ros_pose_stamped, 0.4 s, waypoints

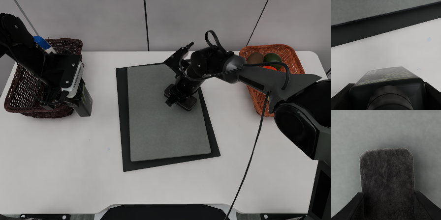R 401 -47 72, 20 22 -95, 75 -66 0, 48. L 339 240 173, 1 -30 -95, -100 8 -3, 63. Camera -3 2 688, 49 0 -87, 0 -100 0
right_pose: {position: {x: 0.4012, y: -0.0474, z: 0.0725}, orientation: {x: -0.901, y: -0.406, z: -0.139, w: 0.061}}
right_gripper: {position: 0.0481}
left_pose: {position: {x: 0.3392, y: 0.2402, z: 0.1733}, orientation: {x: 0.669, y: -0.728, z: 0.114, w: 0.101}}
left_gripper: {position: 0.0627}

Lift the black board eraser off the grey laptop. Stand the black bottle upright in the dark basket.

right_pose: {position: {x: 0.3628, y: -0.1058, z: 0.0744}, orientation: {x: -0.943, y: -0.295, z: -0.144, w: 0.047}}
right_gripper: {position: 0.0058}
left_pose: {position: {x: 0.3529, y: 0.2653, z: 0.2181}, orientation: {x: 0.763, y: -0.624, z: 0.152, w: 0.069}}
left_gripper: {position: 0.0224}
